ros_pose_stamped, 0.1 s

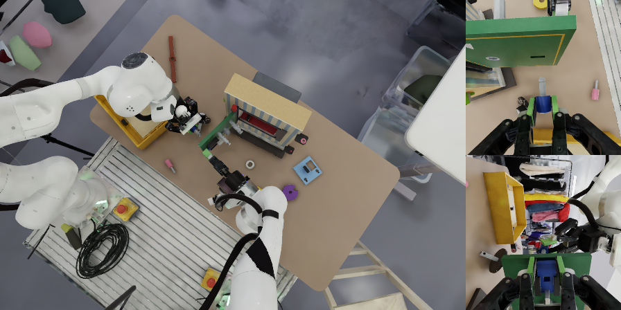R 427 58 188, 16 99 -1, 0 1 100, 30. L 471 159 191, -7 -46 -89, -99 10 2, 22. Camera 361 -111 1267, 11 8 -99, 59 -81 0
right_pose: {position: {x: 0.4266, y: 0.0579, z: 0.1884}, orientation: {x: 0.056, y: 0.708, z: 0.702, w: 0.057}}
right_gripper: {position: 0.0297}
left_pose: {position: {x: 0.4708, y: 0.1594, z: 0.1908}, orientation: {x: 0.655, y: -0.717, z: 0.151, w: 0.184}}
left_gripper: {position: 0.0216}

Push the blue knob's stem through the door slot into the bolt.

right_pose: {position: {x: 0.4269, y: 0.0579, z: 0.1884}, orientation: {x: 0.057, y: 0.708, z: 0.701, w: 0.057}}
right_gripper: {position: 0.0000}
left_pose: {position: {x: 0.4706, y: 0.1509, z: 0.1935}, orientation: {x: 0.645, y: -0.723, z: 0.162, w: 0.188}}
left_gripper: {position: 0.0004}
